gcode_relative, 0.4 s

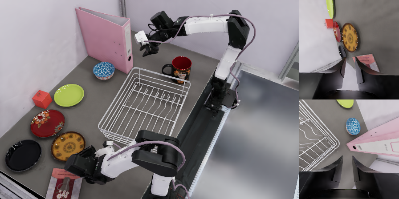R 402 -226 196, 66 45 -61, 75 -50 44, 32. L 372 349 84, 70 -46 -55, -56 13 -82, 31. Camera -107 614 1031, 31 -55 -78, -87 -49 0

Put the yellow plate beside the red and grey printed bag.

T1 G91 G1 X0.0 Y0.0 Z0.0 A0.0 B0.0 C0.0 S31.7
T2 G91 G1 X6.1 Y-0.9 Z20.6 A0.2 B0.0 C-0.2 S31.5
